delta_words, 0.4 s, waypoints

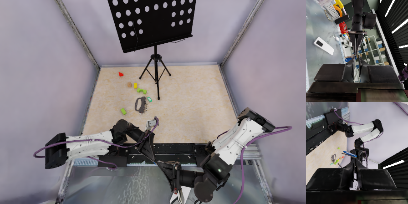R 7 599 21, -95 28 12, -30 -93 -21, 3. L -20 597 52, 80 -12 -58, -27 -95 -18, 10. Camera 860, -3 87 48, 100 4 0

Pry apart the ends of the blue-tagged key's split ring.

R right 1 up 2 away 1 tipnear 2 ccw 6 tipright 2 close 3 L down 2 near 1 tipaway 0 close 1
